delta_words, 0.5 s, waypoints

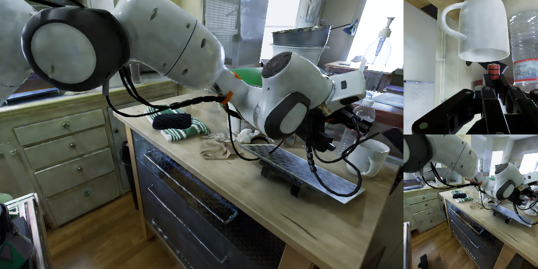R 440 240 506, 84 51 19, -21 -1 98, 14. Camera 389, 1 46 89, 100 -2 0

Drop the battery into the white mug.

R right 30 down 1 near 2 tipaway 0 close 13
